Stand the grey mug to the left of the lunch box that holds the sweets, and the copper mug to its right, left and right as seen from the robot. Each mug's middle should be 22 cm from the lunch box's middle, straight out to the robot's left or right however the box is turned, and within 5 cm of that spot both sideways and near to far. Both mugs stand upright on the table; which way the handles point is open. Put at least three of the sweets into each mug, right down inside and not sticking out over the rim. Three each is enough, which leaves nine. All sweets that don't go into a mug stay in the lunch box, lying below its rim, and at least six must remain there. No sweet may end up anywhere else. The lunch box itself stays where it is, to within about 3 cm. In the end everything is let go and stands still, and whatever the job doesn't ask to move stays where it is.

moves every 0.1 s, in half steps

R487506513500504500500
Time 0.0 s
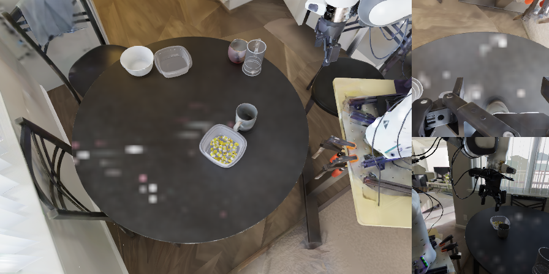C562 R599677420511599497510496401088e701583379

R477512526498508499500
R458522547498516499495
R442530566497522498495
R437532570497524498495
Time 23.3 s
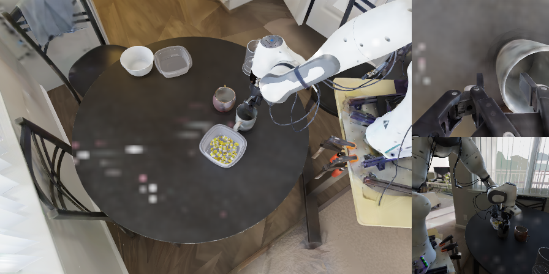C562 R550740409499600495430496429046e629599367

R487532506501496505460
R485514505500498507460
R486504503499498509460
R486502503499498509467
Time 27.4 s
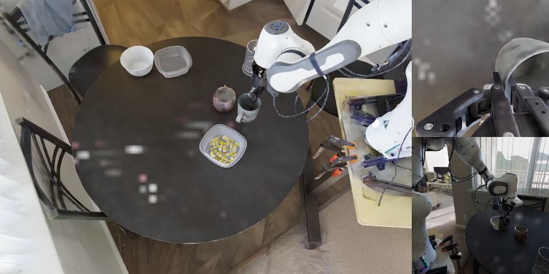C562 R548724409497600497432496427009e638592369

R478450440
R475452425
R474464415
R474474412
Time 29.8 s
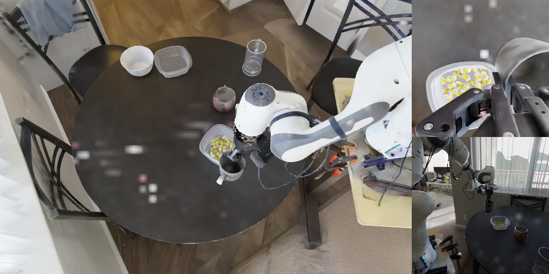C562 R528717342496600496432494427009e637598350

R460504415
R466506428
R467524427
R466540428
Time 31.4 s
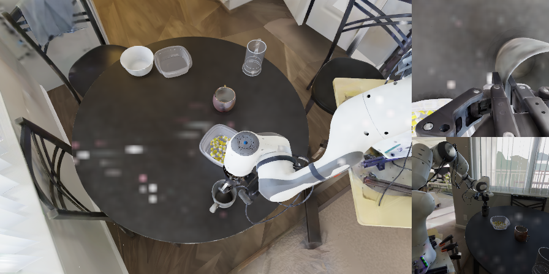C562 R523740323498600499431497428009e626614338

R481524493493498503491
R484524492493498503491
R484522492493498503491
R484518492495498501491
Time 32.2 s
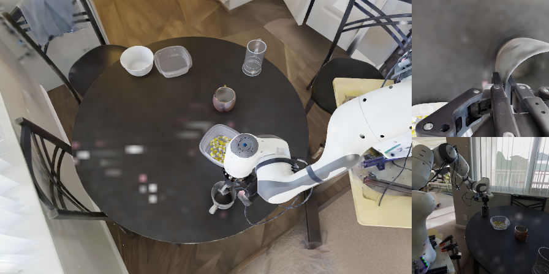C562 R522742322497600498431496428009e625616338

R486508496495498501491
R489506498
R494504499
R498502496
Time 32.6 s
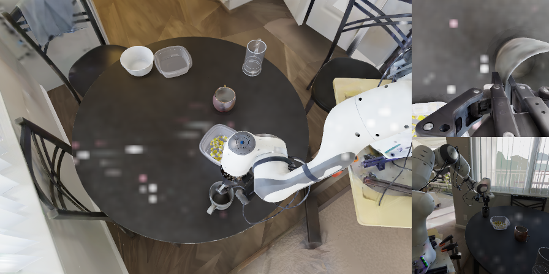C562 R520743322496600496431494428009e624617339

hold
hold
hold
hold
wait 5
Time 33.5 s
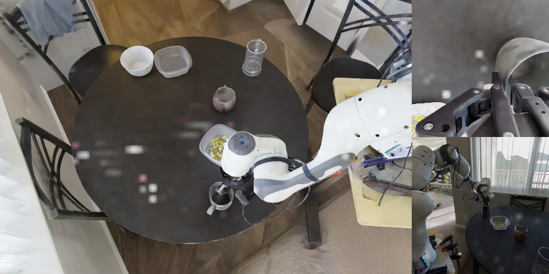C562 R520743322496600495431494428009e624617339

R503502502500500500523
R503502502500500500523
R503502502500500500522
R503502502501500498513
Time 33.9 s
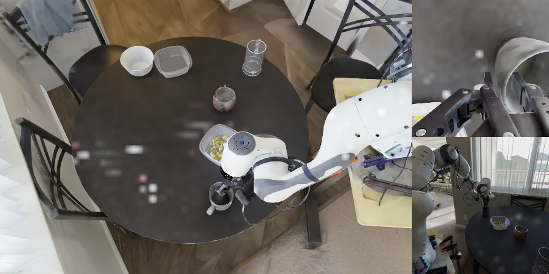C562 R520743322496600495431494428030e624617339

R503502502
R503502502
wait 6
R503480502
R505460503
R507422511
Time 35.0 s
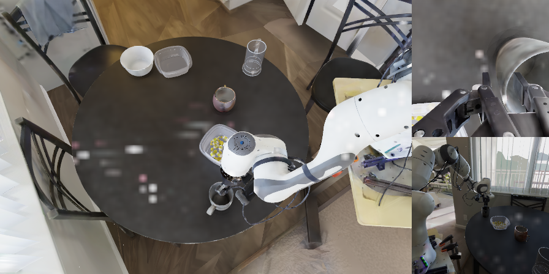C562 R520742322496600495431494428032e624616339

R509386520
R504394547
R502418574
R502448594504500498500
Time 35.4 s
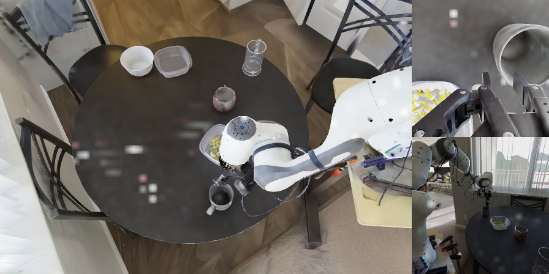C562 R518729327496600495431494428032e627611342

R507476579
R501488580503498495500
R497492582503498495500
R491492593503498495500
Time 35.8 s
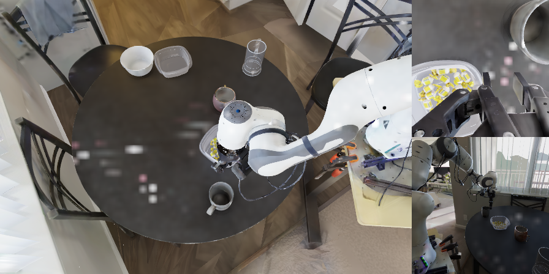C562 R517728339497600496431495428032e626610345

R493492578505498496500
R489492580505496496500
R484492581505496496500
R482492585505496496500
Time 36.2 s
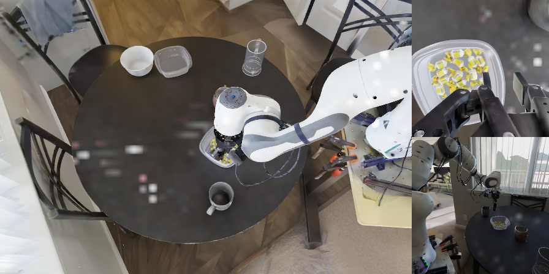C562 R515727350498600497430497428032e624610349

R481492570
R481496563
R482498554
R484500551504496498500
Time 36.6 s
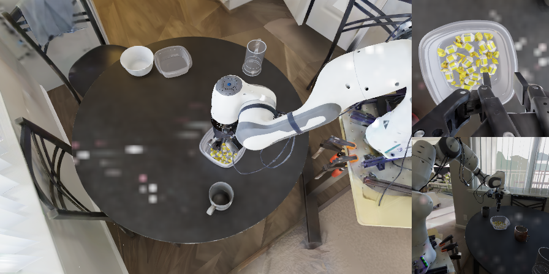C562 R514727359499600498431497428032e622610352

R483500548505498496500
R484498542505498496500
R485498537
R487498534
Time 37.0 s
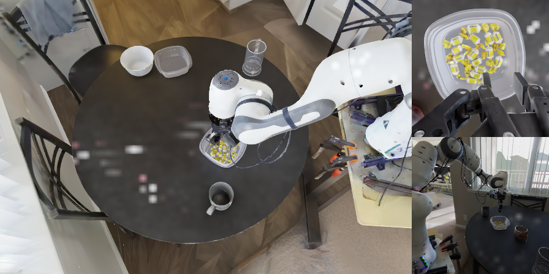C562 R512727364500600498430498428032e621611353

R488498532
R489498531
R489498531
R489498526
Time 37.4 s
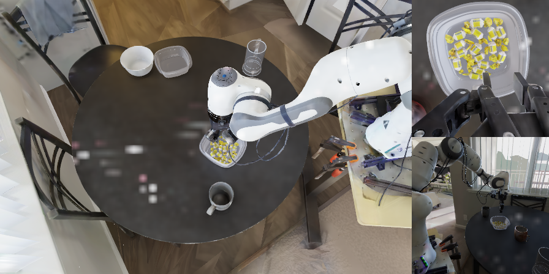C562 R512727366500600498430499428032e620612354

R492498521
R492498516
R493498515
R495496513
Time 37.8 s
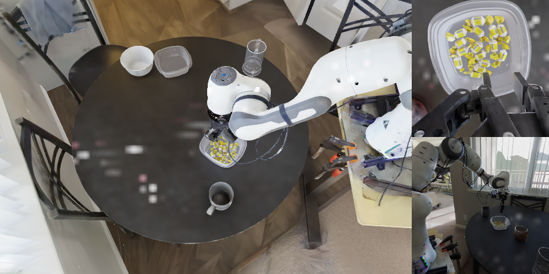C562 R511727367500600498430499428032e620612354

R495496513
R495498513
R495498509
R497500505
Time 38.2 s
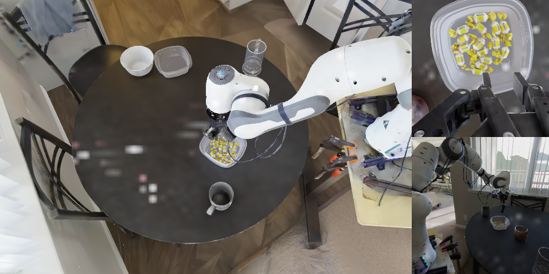C562 R511727369500600500431500428032e619612355

hold
hold
hold
hold
hold
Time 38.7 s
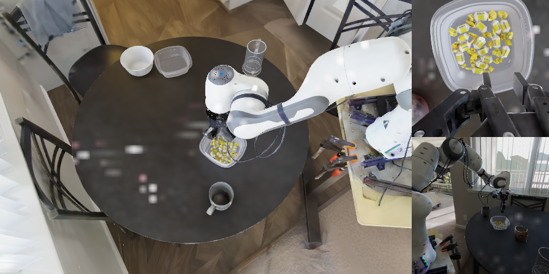C562 R511727369501600500431500427032e619613355

R508516507507492497489
R513534517512484491489
R520558528520474486492
R523576535525468482500
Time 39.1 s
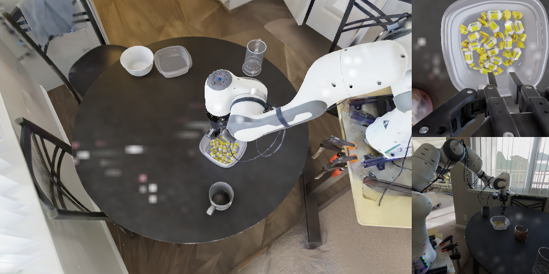C562 R513731372505600506438508422021e617615354

R514564527520474486500
R512568526520474486500
R511568525520474486500
R509552520517478491500
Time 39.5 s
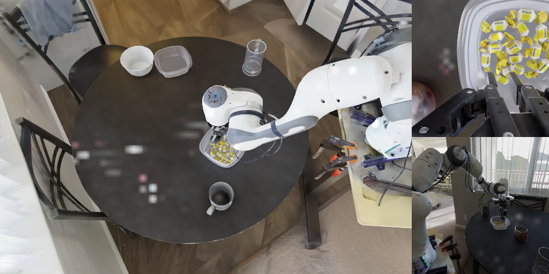C562 R516742377512598517450521416021e614621352

R507554516510486495500
R503550514505492499500
R501548514
R497542512
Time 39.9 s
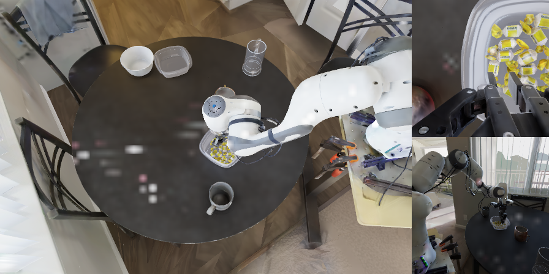C562 R519749379514597522454526415021e612626351

R496536511
R494530510499500506500
R495526509499500506500
R497524505496500507500
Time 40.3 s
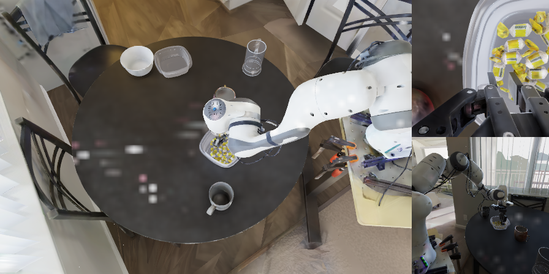C562 R519753382514596523455527415021e611628350

R495518501496500507500
R497516501494500506500
R502516501494500506500
R503518502494500506500
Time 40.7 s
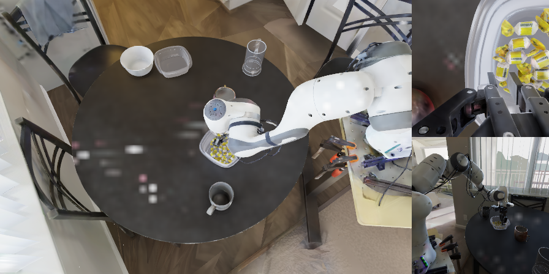C562 R519755383514596524455528415021e610629350

R503516499494500506500
R503514495494500506500
R501510491494502506500
R501508491494502506500
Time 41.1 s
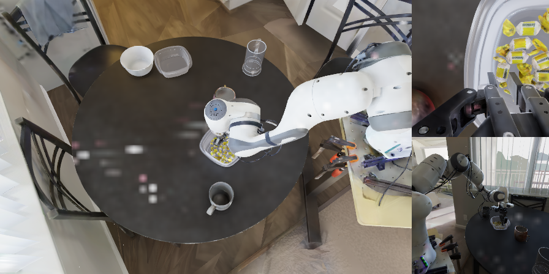C562 R519756384514596524455528415021e610629351

R499508490494502506500
R499508490494502506500
R501506491495500504500
R501504494
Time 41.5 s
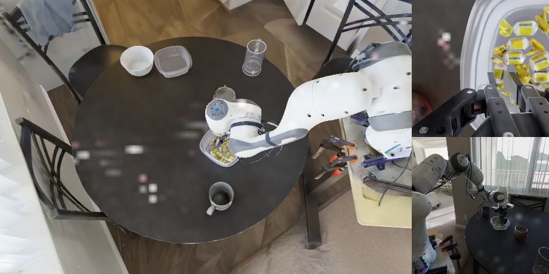C562 R519757383512597523454526415021e610629351

R503500495
R502496497
R501494498
R501492498
